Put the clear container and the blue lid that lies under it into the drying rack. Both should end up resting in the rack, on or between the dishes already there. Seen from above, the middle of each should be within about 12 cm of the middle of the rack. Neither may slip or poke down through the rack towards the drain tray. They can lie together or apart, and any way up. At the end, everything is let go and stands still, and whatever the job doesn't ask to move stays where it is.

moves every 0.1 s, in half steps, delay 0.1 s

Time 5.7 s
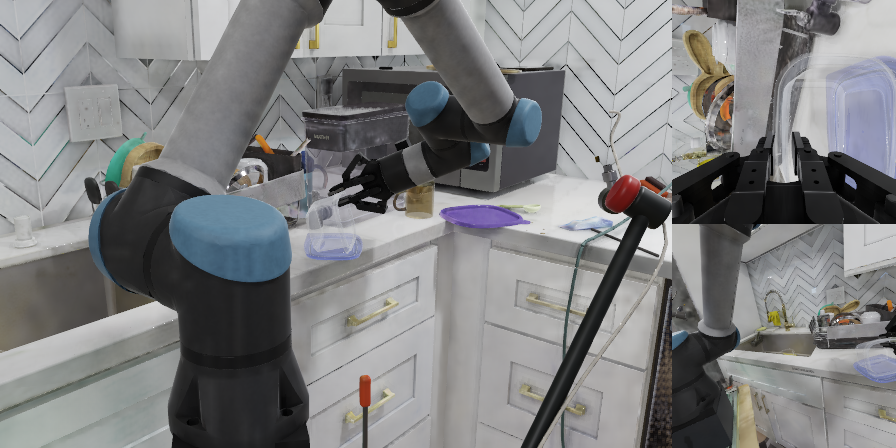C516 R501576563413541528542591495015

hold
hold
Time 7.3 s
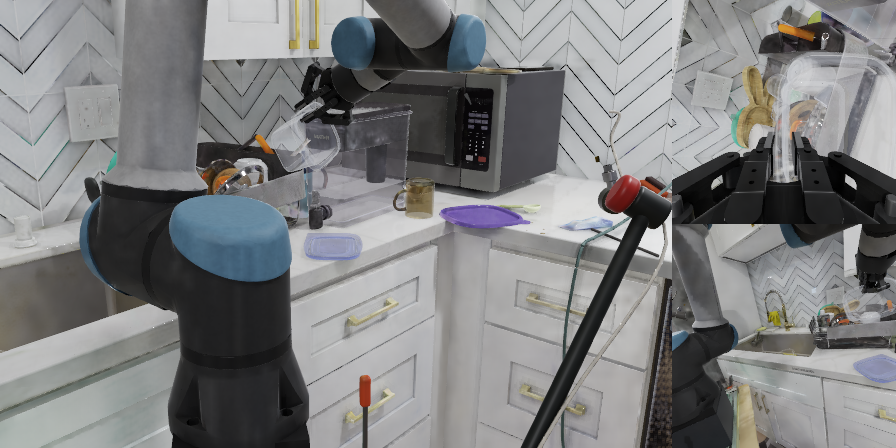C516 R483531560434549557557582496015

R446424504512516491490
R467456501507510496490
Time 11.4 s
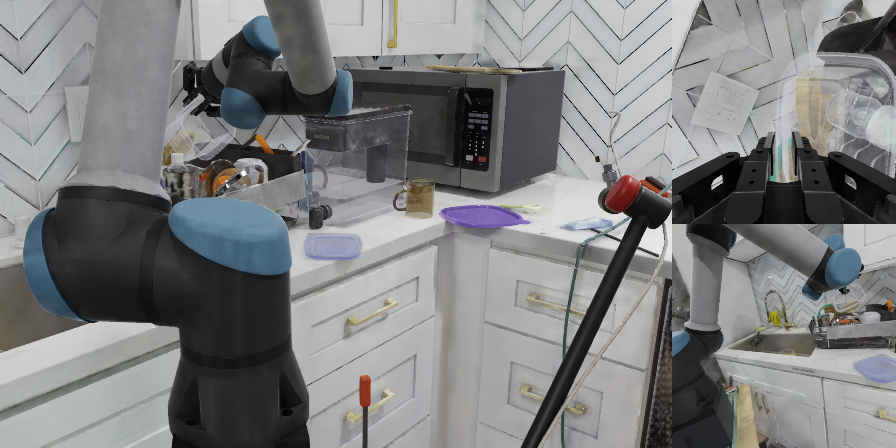C516 R426535590440547565564577504015

R482542504511500495490
R484542502511500495490
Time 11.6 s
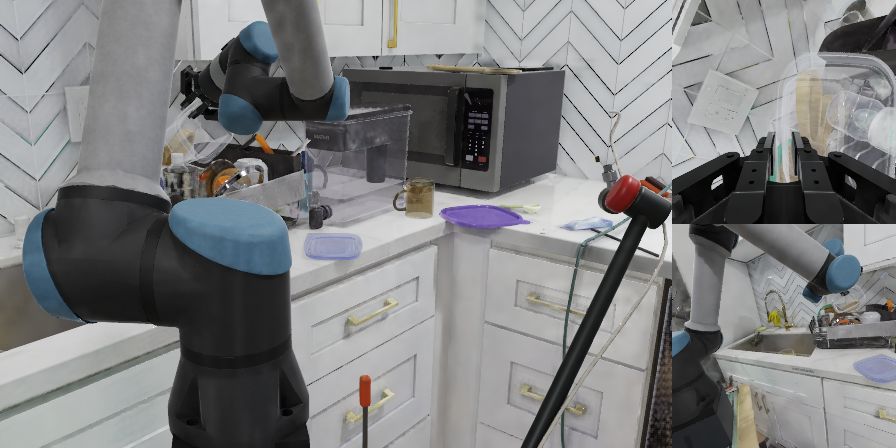C516 R425537591440546566565576506015

R485546499509500496490
R489548496509500496490
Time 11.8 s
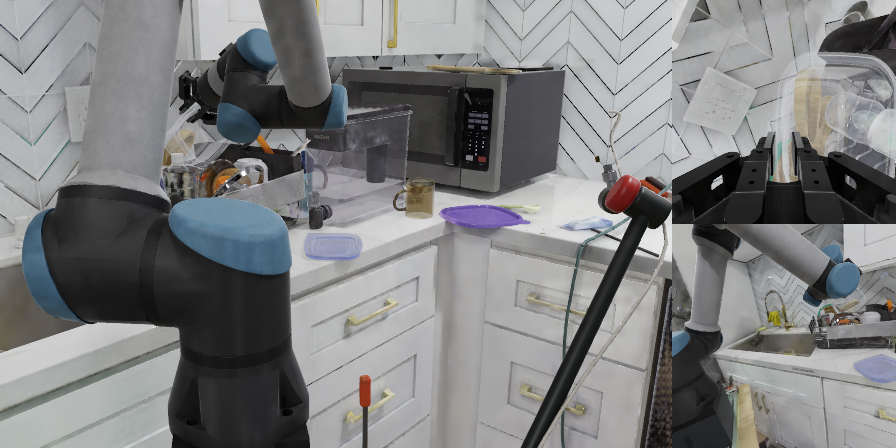C516 R424539591440544567565575508015

R489552496509500496490
R491552496509500496490
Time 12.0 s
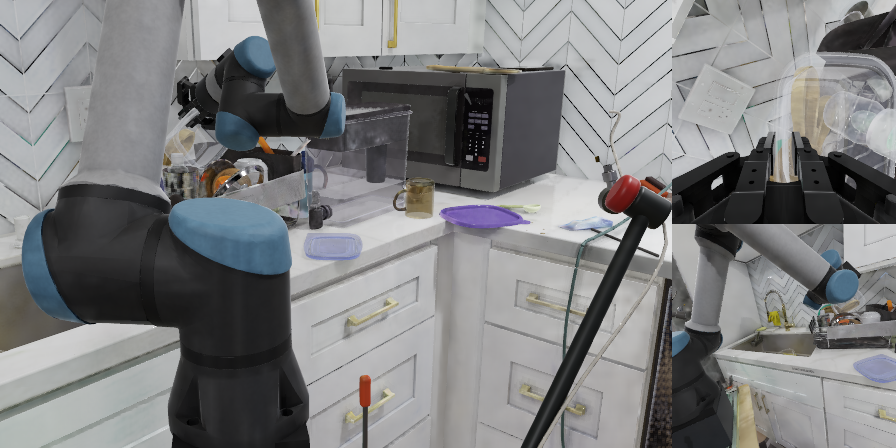C516 R424542591441544568566574510015

R493544496507500496490
R495538495
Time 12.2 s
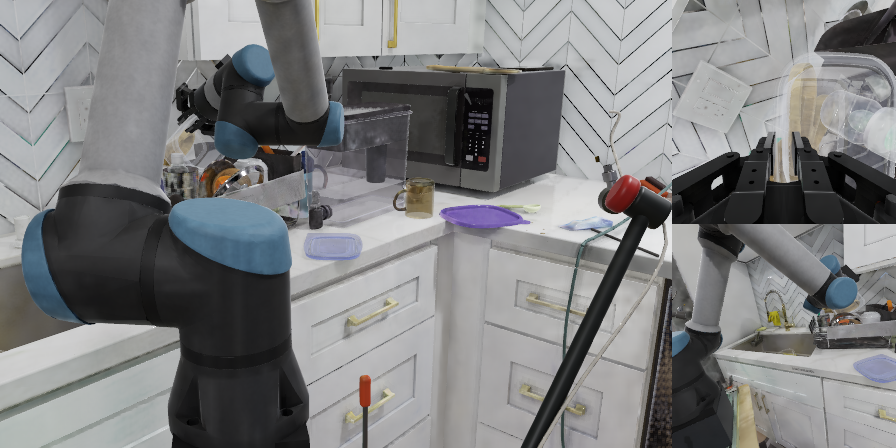C516 R423545591441543569567574511015

R497534495
R497530497
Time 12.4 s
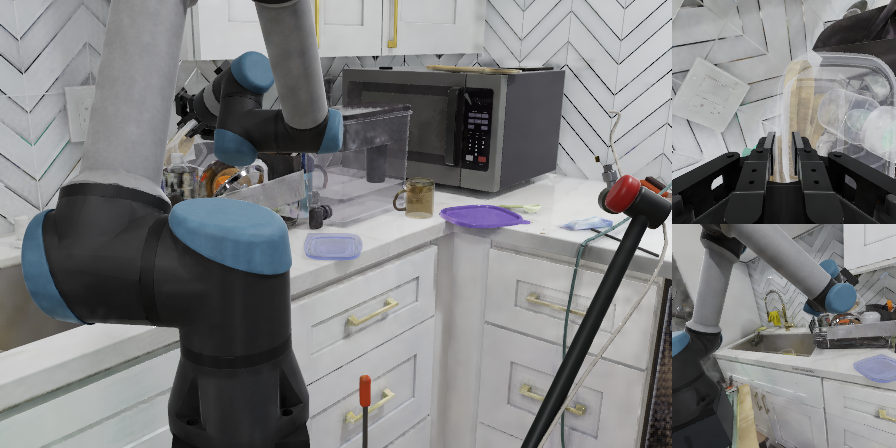C516 R423546591441542569567573512015

R497526497
R499520496500500500526
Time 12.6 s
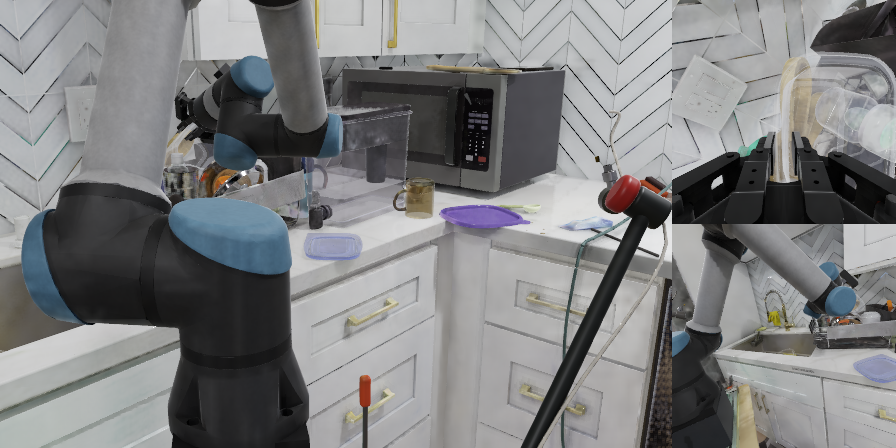C516 R423548591442542569567573512015

R499514496500500500526
R499510496500500500526
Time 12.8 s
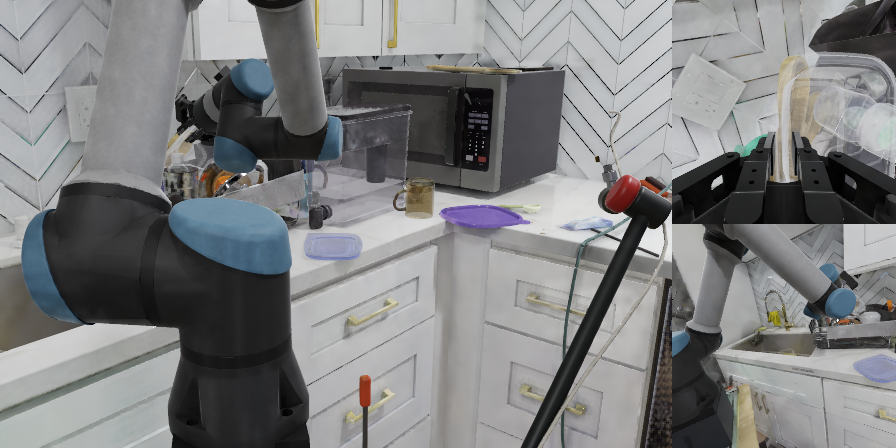C516 R423549591442542569567573512015

R499508496498498500526
R499506496498498500518
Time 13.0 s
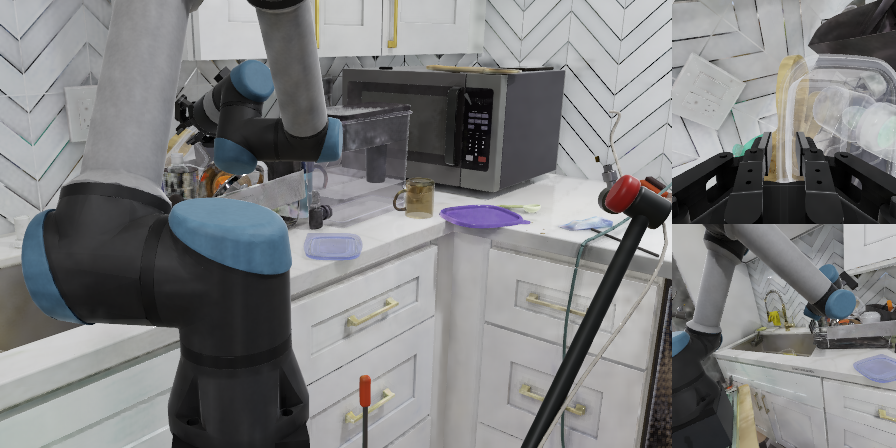C516 R423549591442542570567573513036

R499504496
R500504498
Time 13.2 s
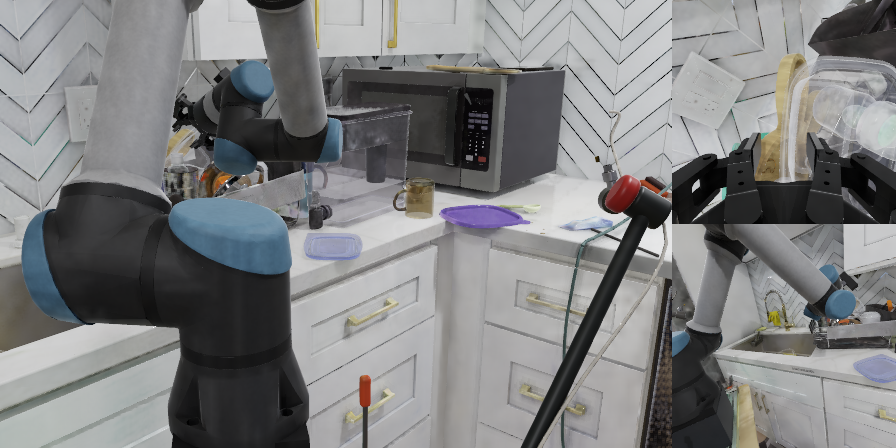C516 R423549590441542569567573513040

hold
hold
